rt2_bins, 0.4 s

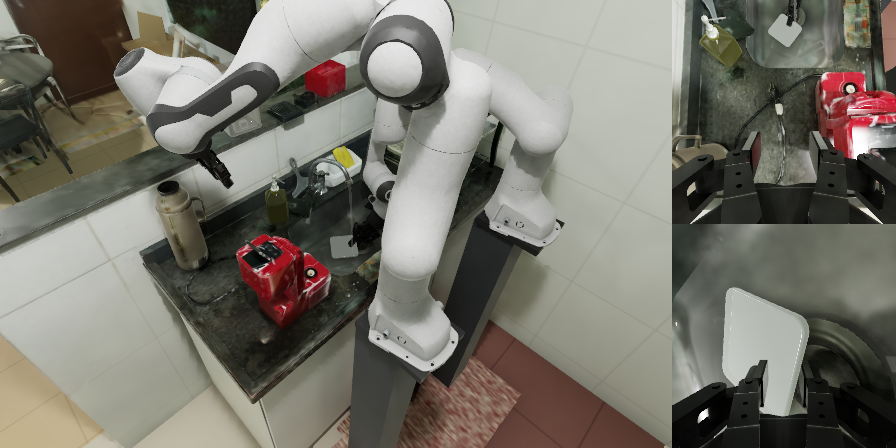R 416 -24 -131, 25 62 -74, -29 -69 -67, 25. L 445 430 416, 0 -34 -94, -100 0 0, 40. Camera -295 760 1007, 52 -49 -70, -69 -72 0

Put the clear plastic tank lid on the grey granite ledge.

0 126 124 146 127 128 128 254 128 128 128 128 128 128 134
